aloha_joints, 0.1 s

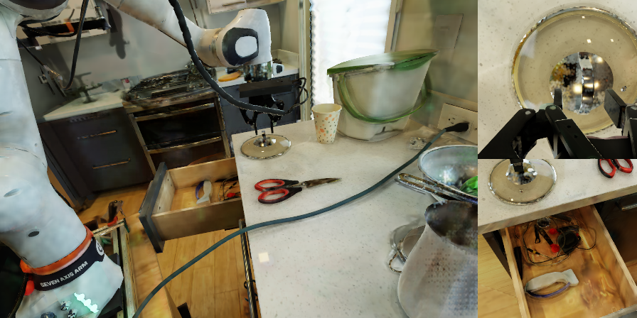R joints 10 15 1 -110 0 126 -50, 598 117 59, -1 0 -100, -87 50 1, 45. Camera 229 -506 373, 34 80 -49, 87 -46 -16
[0.179, 0.268, 0.012, -1.924, 0.007, 2.194, -0.871, 0.53]

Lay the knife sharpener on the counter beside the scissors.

[0.190, 0.158, 0.030, -2.011, 0.005, 2.183, -0.858, 0.62]
